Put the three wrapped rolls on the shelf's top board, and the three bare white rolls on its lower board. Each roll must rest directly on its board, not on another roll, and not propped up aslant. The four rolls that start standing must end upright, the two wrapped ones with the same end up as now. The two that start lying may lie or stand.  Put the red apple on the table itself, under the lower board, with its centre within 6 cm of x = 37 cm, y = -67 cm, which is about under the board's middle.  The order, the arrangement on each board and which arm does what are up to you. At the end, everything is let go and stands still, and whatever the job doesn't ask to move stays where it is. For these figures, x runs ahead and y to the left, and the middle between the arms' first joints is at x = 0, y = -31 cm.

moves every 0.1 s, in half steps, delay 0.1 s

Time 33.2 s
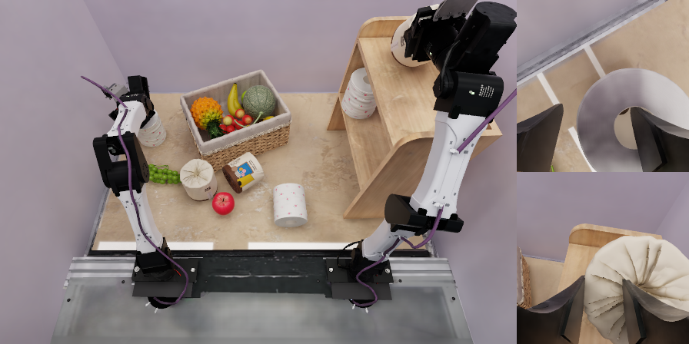C561 R586599397495509599598483506036 L382711421437568536550501586069

R502504505
R501504503
hold
hold
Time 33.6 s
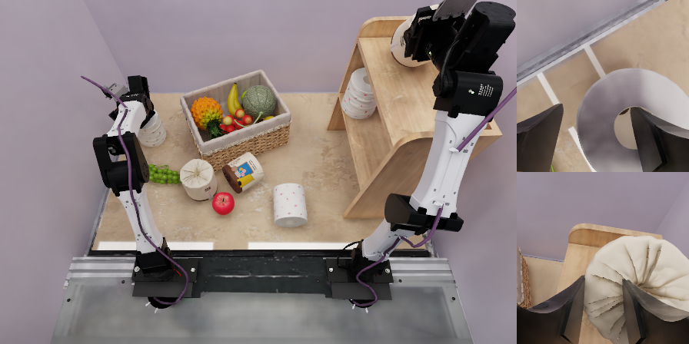C561 R586600397496510599598483506036 L382711421437568536550501586069

hold
R495502502502500501536 L500500500499498502460
R489500503502500501536 L500500500499498502460
R488496510504500500533 L497500501499498502460
R488498514504500502500 L496500500502498501463
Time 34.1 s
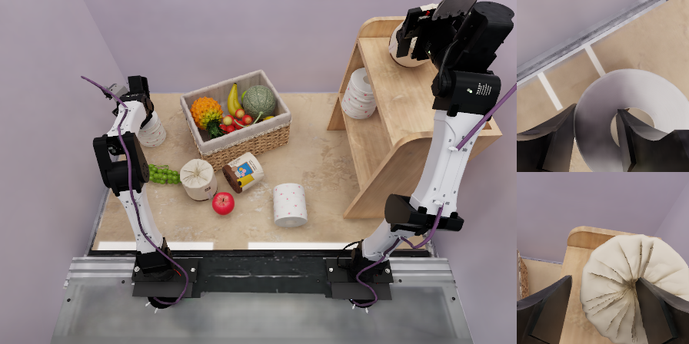C561 R587599399496507600598483506069 L382711421437568536550501587036

R492504528504500502500 L496500503502498501465
R495510540501500503500 L498500504502500501465
R498514551500500504500 L498500504502500501465
R500518561500500504500 L498500504
